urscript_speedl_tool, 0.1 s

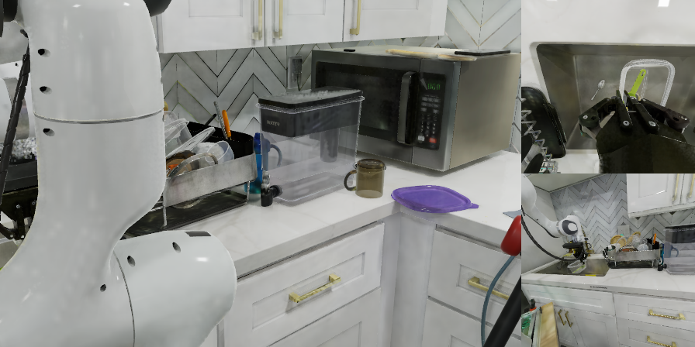R -420 423 884, 2 100 -1, -76 1 -65, 12. Camera 474, 0 30 95, 100 0 0

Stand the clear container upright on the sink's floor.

speedl(in_tool([-0.018, 0.003, 0.125, -0.01, -0.02, 0.00]), a=5)
rq_move(255)
